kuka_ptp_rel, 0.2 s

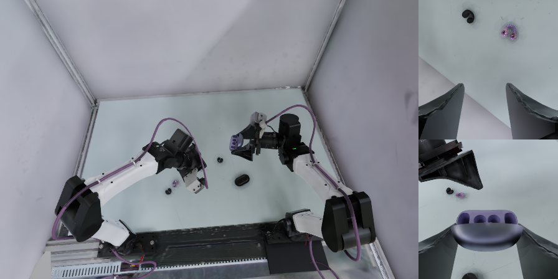R joints 9 68 41 7 -65 -17, 276 -114 229, 26 96 -14, 96 -26 -1, 64. L joints -44 85 62 -38 10 109, 273 42 143, 23 -48 -85, -34 78 -53, 49. Camera -186 2 956, 56 -3 -83, -7 -100 -2

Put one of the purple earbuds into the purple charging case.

R: PTP_REL {A1 0.05, A2 0.01, A3 0.05, A4 0.09, A5 0.22, A6 0.20}
R: GRIP(23.0)
L: PTP_REL {A1 -1.90, A2 7.29, A3 6.17, A4 -4.92, A5 -4.58, A6 0.31}
L: GRIP(47.8)
